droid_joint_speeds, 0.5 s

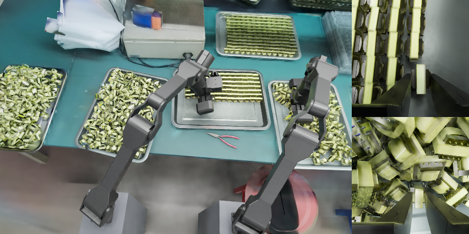R joints -24 143 128 -74 9 68, 433 -453 34, -5 -15 -99, -100 5 4, 12. L joints -30 149 131 -53 22 50, 463 -115 23, 8 -47 -88, -99 -12 -3, 15. Camera -36 -1 853, 44 2 -90, 8 -100 2

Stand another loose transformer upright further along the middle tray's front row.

[0.00, -0.03, -0.06, 0.05, 0.00, -0.01, 1.00, 0.01, 0.02, 0.03, -0.02, 0.02, 0.01, 0.91]
